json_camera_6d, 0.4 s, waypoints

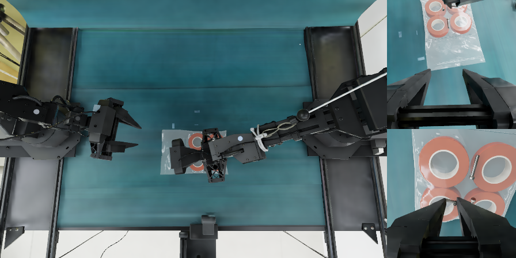R 57 89 739, 0 20 98, -11 -97 20, 13. L -156 18 630, 74 24 63, -14 97 -20, 41. Camera 781, 0 -20 -98
{"right": {"position": [0.057, 0.089, 0.739], "rotation": [-0.994, 0.106, -0.026, -0.109, -0.974, 0.198], "gripper": 0.013}, "left": {"position": [-0.156, 0.018, 0.630], "rotation": [0.662, -0.053, -0.748, -0.144, 0.970, -0.196], "gripper": 0.041}}

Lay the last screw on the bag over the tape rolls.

{"right": {"position": [0.058, 0.089, 0.739], "rotation": [-0.993, 0.112, -0.029, -0.116, -0.973, 0.201], "gripper": 0.000}, "left": {"position": [-0.156, 0.018, 0.630], "rotation": [0.661, -0.052, -0.748, -0.146, 0.970, -0.196], "gripper": 0.041}}
